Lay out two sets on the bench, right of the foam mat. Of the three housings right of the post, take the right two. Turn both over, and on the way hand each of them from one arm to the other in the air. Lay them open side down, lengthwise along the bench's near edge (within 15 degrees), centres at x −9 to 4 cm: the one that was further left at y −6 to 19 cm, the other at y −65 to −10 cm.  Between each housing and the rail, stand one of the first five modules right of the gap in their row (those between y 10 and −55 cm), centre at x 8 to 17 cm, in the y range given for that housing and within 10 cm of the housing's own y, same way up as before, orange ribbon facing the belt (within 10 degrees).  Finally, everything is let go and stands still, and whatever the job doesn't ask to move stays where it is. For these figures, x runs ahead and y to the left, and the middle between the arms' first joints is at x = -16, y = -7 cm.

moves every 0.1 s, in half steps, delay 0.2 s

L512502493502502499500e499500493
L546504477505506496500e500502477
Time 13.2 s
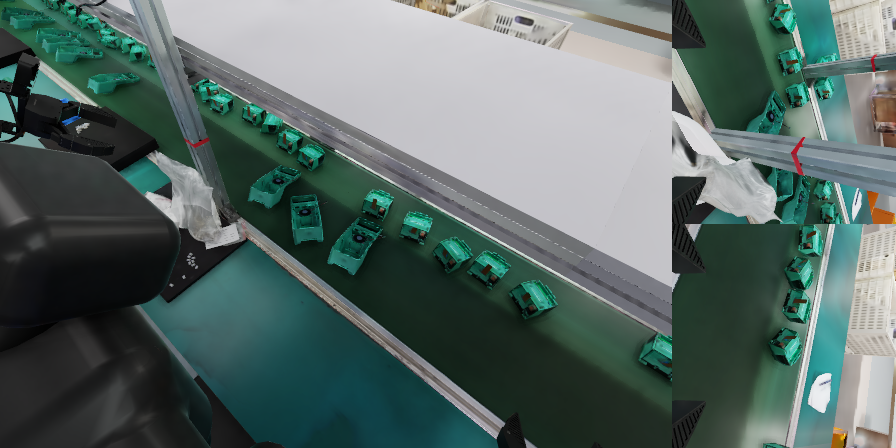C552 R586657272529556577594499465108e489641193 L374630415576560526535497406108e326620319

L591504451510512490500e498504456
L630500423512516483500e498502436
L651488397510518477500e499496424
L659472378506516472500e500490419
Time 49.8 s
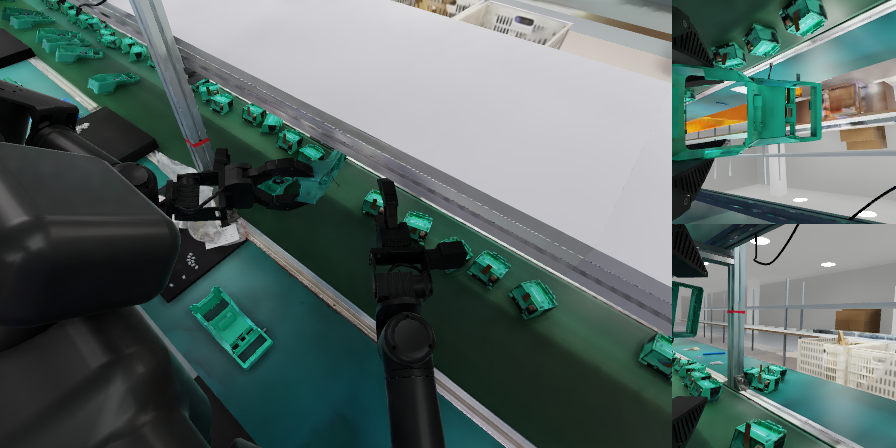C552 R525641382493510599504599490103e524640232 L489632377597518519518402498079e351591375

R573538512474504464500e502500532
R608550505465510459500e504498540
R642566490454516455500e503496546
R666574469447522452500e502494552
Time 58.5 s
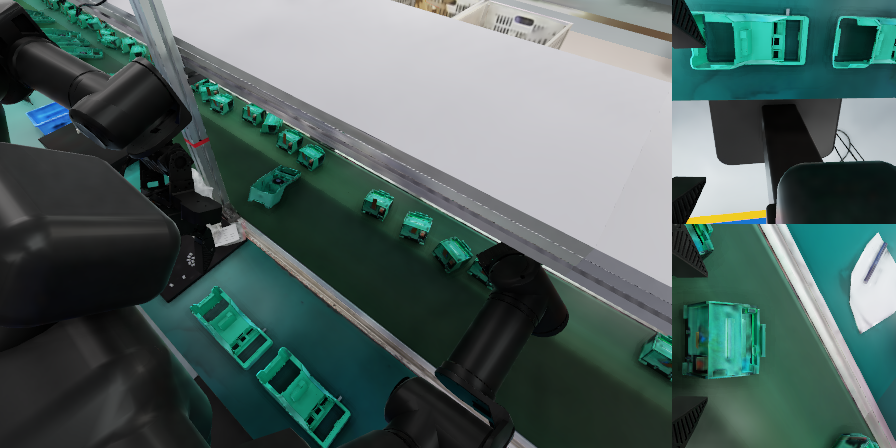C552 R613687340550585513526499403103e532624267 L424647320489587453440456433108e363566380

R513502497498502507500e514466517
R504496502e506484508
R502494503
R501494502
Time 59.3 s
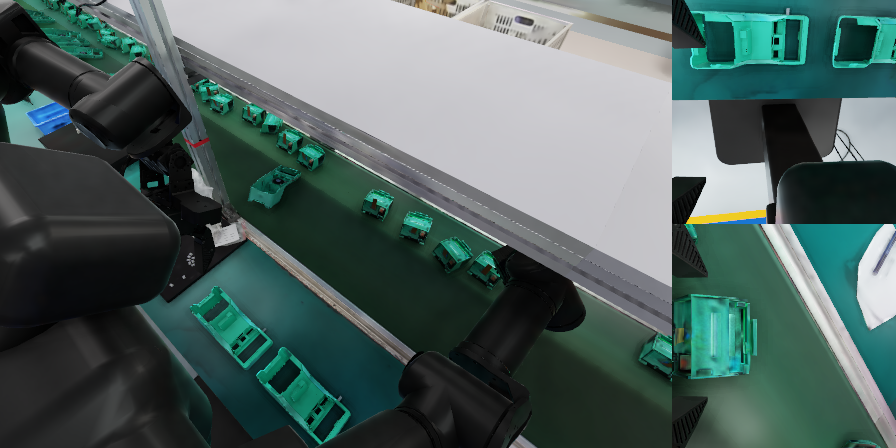C552 R616690340545589512525500403103e535616272 L424647320489587453440456433108e363566380

hold
hold
R500500500500498500460
R500500500500500500460
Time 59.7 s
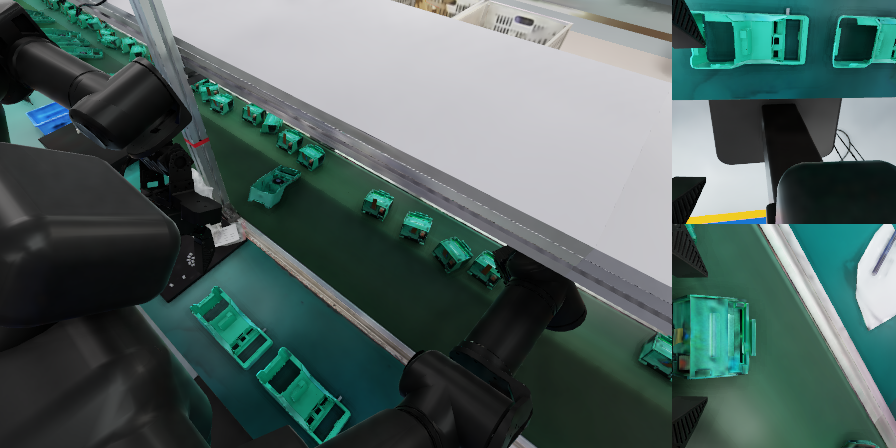C552 R617689340545589512525500403103e535616272 L424647320489587453440456433108e363566380

R502500499500500500460
R500500497500500500460
R500500500500500500460
R502500499500500500460
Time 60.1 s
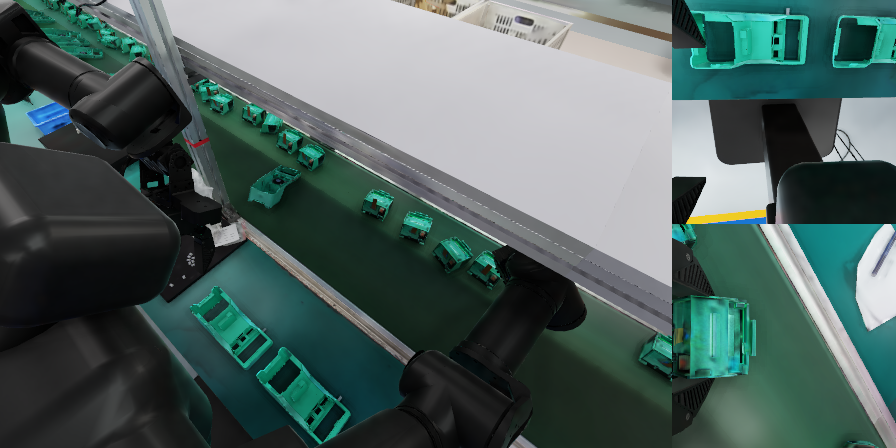C552 R616689340545588512526500403070e535616272 L424647320489587453440456433108e363566380

R500502497500500500460
hold
hold
hold
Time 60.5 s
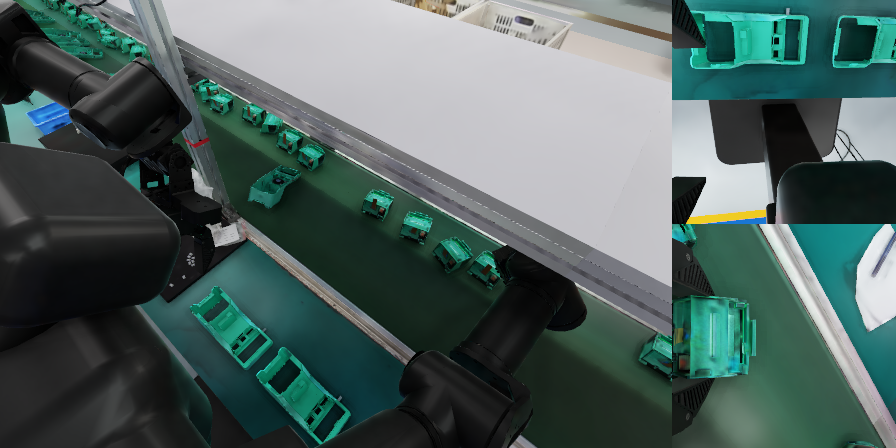C552 R616689340545588512526500403070e535616272 L424647320489587453440456433108e363566380

hold
R502498503502500499490e500502500
R510492510503496495490e502500499
R520484522507492489490e502500499
R529476533509490485490e503498498
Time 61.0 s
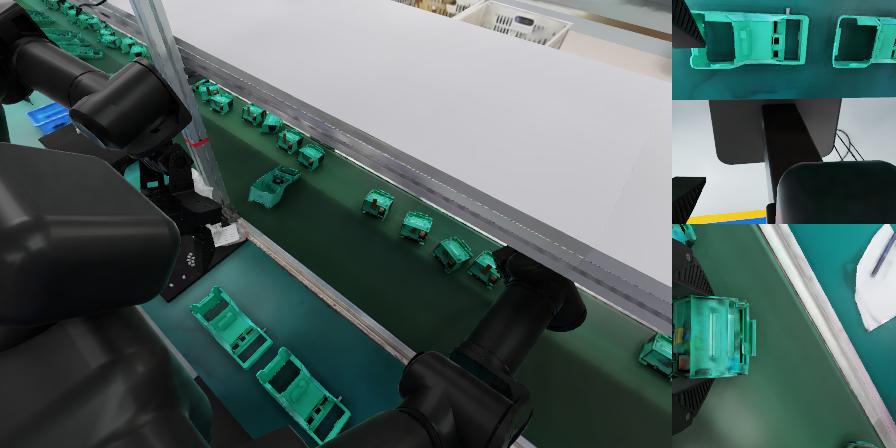C552 R617689340546588513527500404070e535616271 L424647320489587453440456433108e363566380

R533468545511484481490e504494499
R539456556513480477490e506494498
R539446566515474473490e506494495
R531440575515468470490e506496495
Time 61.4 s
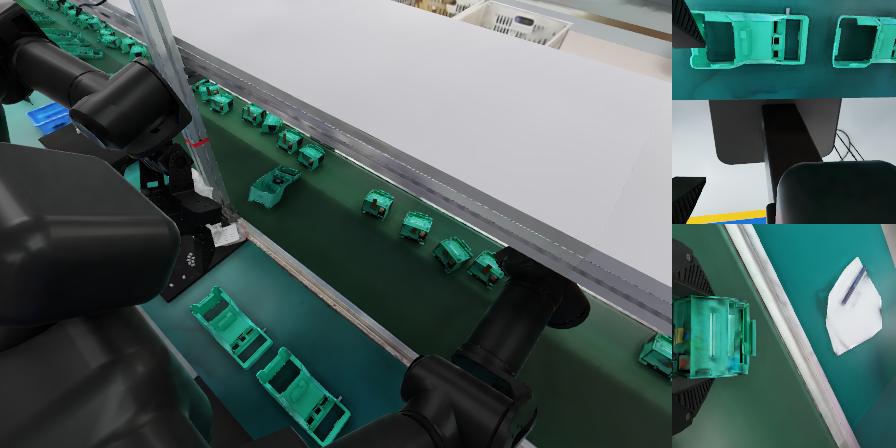C552 R622684348553581524536504407070e536616271 L424647320489587453440456433108e363566380

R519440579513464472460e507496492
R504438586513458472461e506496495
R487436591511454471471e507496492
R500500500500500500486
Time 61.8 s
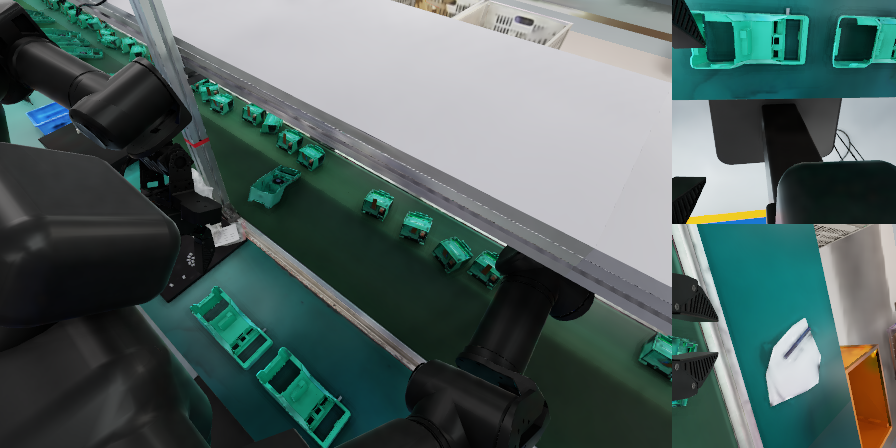C552 R627672364559566546558506419023e537615269 L424647320489587453440456433108e363566380

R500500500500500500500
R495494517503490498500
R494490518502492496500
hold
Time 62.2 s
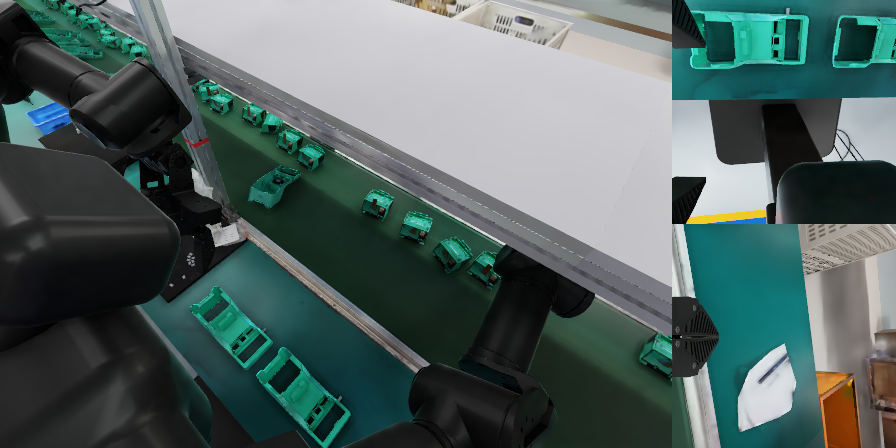C552 R627668370557561555567504426000e538615269 L424647320489587453440456433108e363566380

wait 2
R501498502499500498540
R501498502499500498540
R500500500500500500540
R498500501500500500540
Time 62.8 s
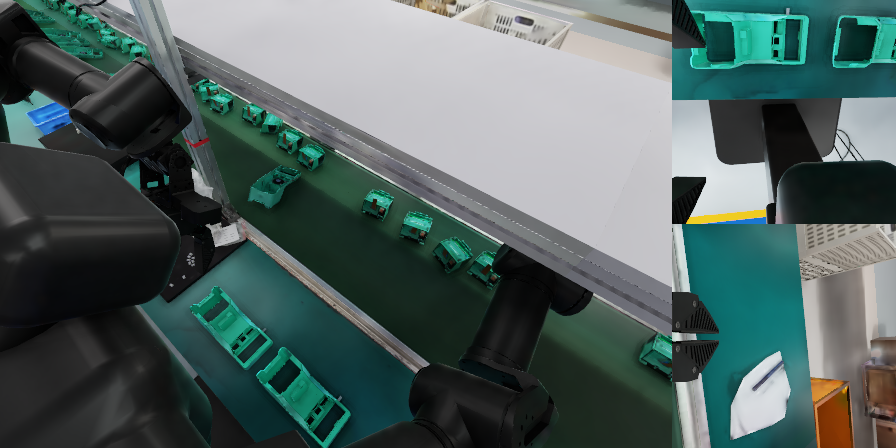C552 R627668371557561556568504427016e538614269 L424647320489587453440456433108e363566380

R498500501500500500540
R498502501500500500540
R498502501500500500528
R498502501500500500516
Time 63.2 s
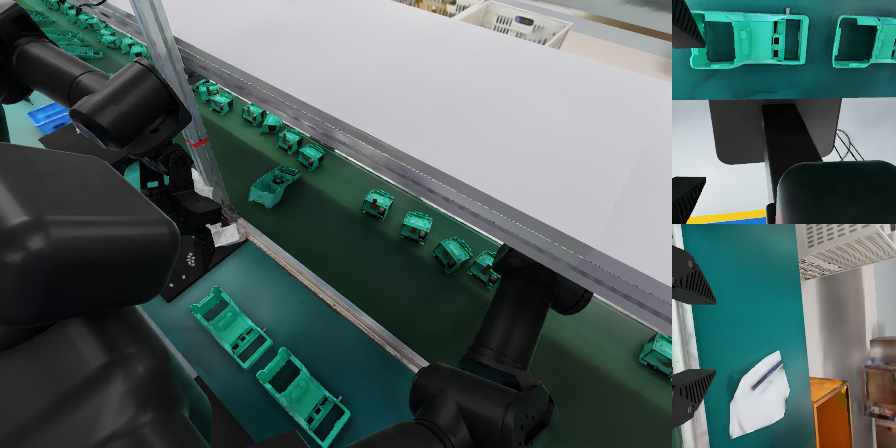C552 R627667371557560556568503427068e538614269 L424647320489587453440456433108e363566380

R499502498500500500506
hold
hold
hold
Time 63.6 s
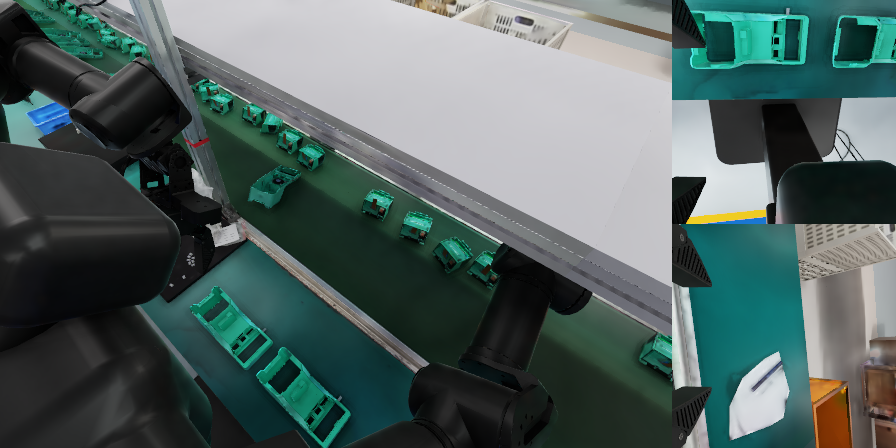C552 R626667372557560556568504427090e538614269 L424647320489587453440456433108e363566380

hold
R503496498502502499500e500500497
R506488495503506498500e504502492
R507482489503512495500e508504484
R502482480502518493500e510506474
R492490471502520496500e513508467
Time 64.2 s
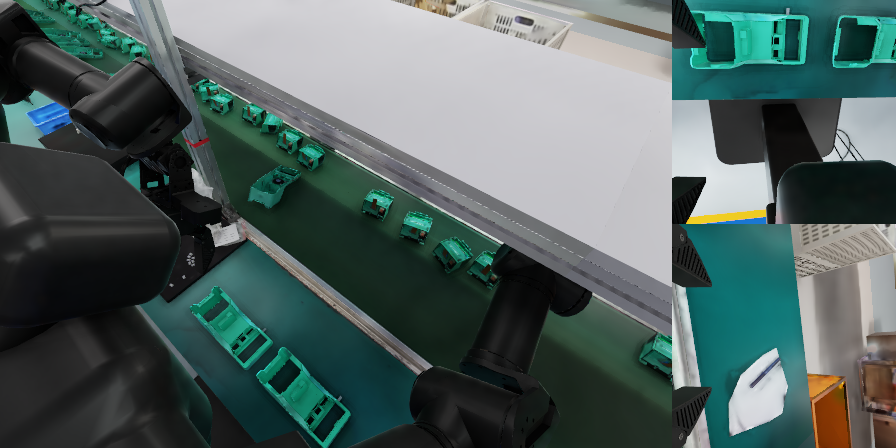C552 R627666371560559555565504424090e538615267 L424647320489587453440456433108e363566380

R482506461498522501500e512510463
R469526448494524505500e512508460
R456542441492522509500e511508459
R450556433489520511500e511508459
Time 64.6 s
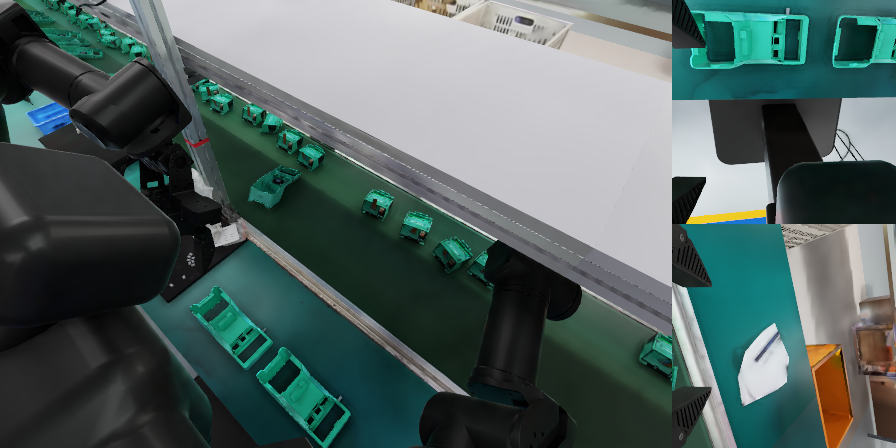C552 R626665363568558544551505414090e540616261 L424647320489587453440456433108e363566380

R451558431487520513500e508506465
R456550443486514511500e506504475
R470532465491508507500e503502485
R489512486e502500493
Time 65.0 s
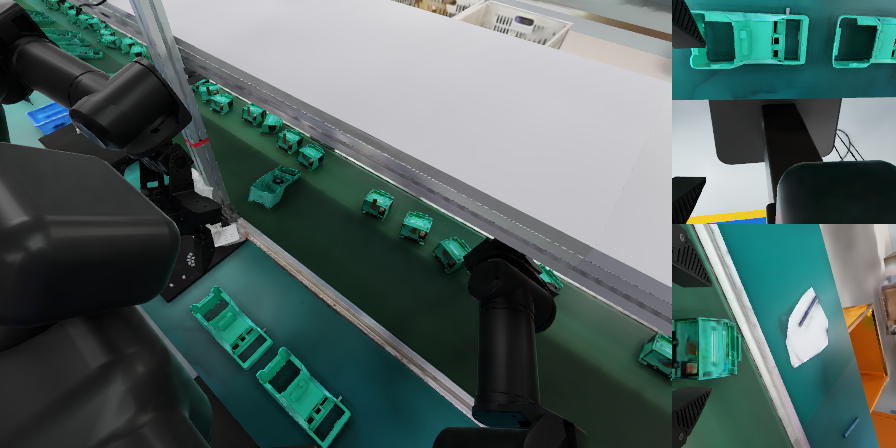C552 R616675350568567528537502407090e542618254 L424647320489587453440456433108e363566380

R498502497
hold
hold
hold
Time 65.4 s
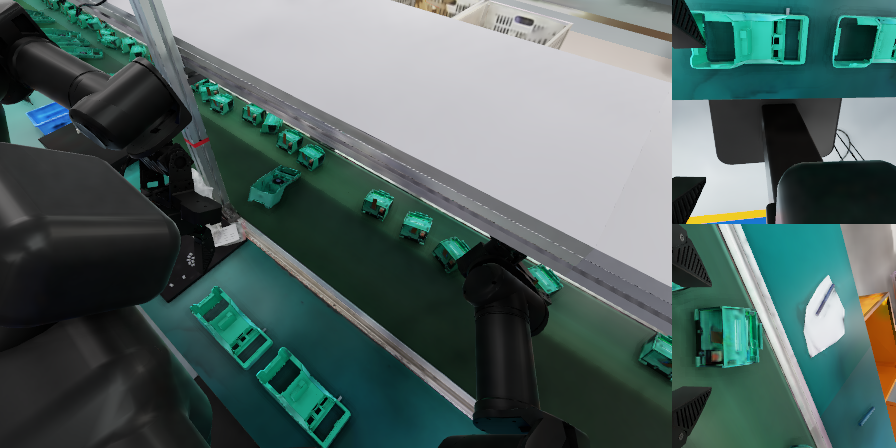C552 R614678347568570525534500406090e543618252 L424647320489587453440456433108e363566380

hold
R504504502500498500500e501496502
R512510503500494503500e504492505
R518510501498494504500e505490506
R514502499e504492505
R504498502
R500498503
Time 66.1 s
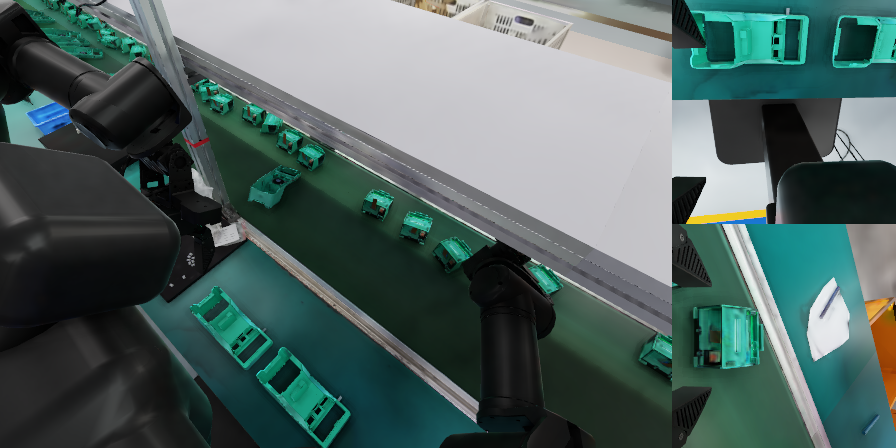C552 R616680347565571526537500407090e543617253 L424647320489587453440456433108e363566380

R500498503
R500498503
R500498503
hold
R502502503e499498506
R512510509498498501500e498496517
R520520512498500504500e494490535
R527526515498500507500e491486550
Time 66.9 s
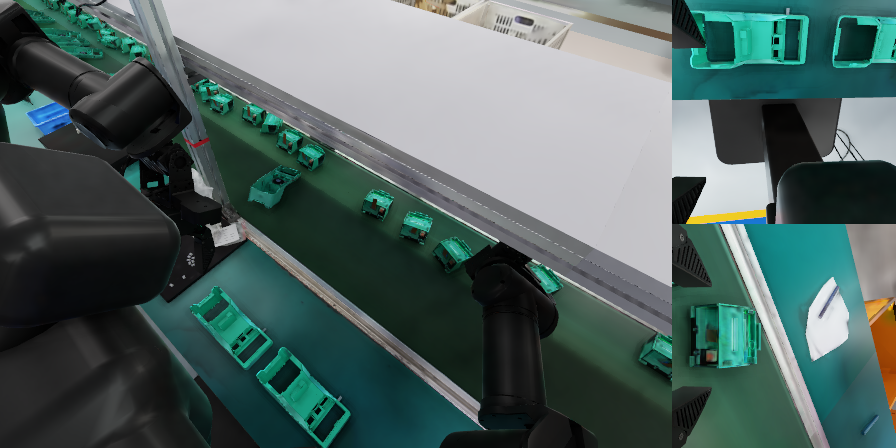C552 R617680347565571526538500407090e543616254 L424647320489587453440456433108e363566380

R528528513496500508500e487480558
R527524509495502509500e485476562
R523520507496502508500e484474561
R517514505498502507500e485474552
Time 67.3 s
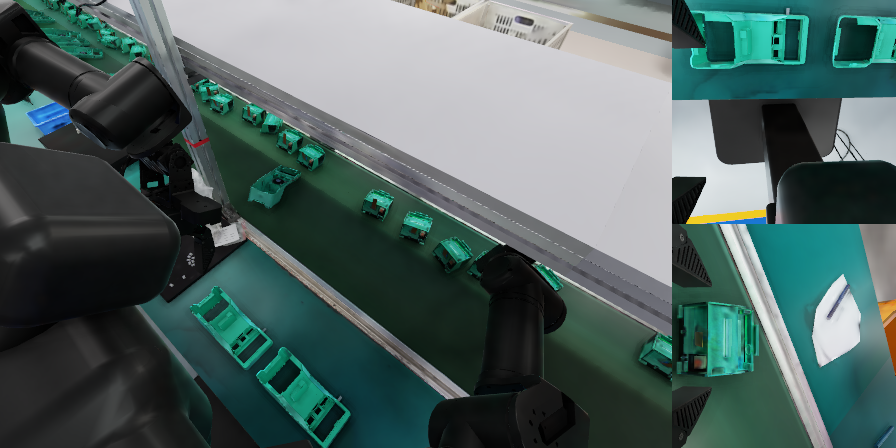C552 R621686350561575525538500408090e541613263 L424647320489587453440456433108e363566380

R512510499497500505500e488478540
R507504499e491484527
R504500499e495492514
hold
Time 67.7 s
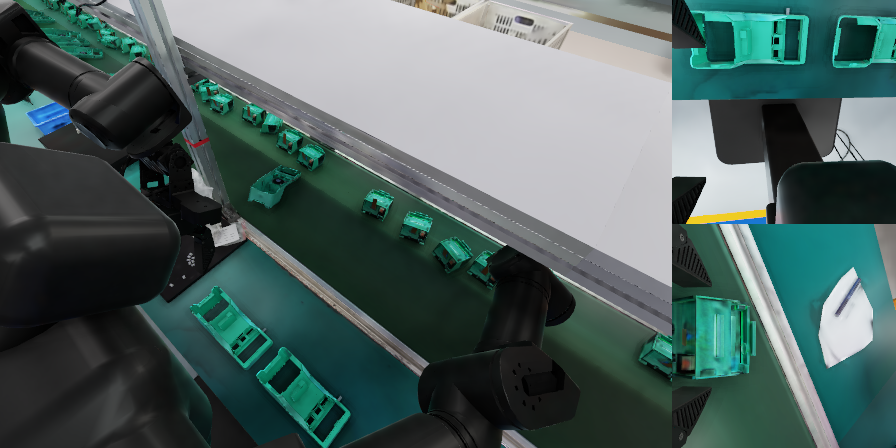C552 R624689351557579524538500408090e539609272 L424647320489587453440456433108e363566380

hold
hold
hold
R501498502500502500460
R501500502500500500460
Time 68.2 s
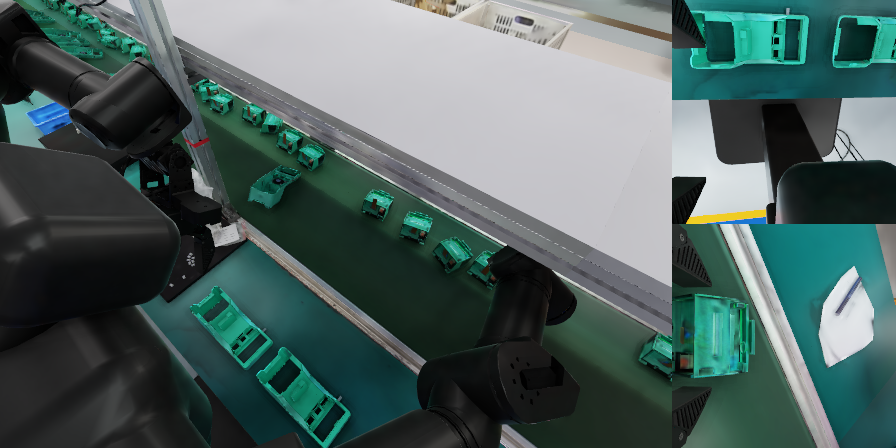C552 R624689350557579523538500408090e539608273 L424647320489587453440456433108e363566380

R498500501500500500460
R499502498500500500460
R500502497500500500460
R502502499500500500460
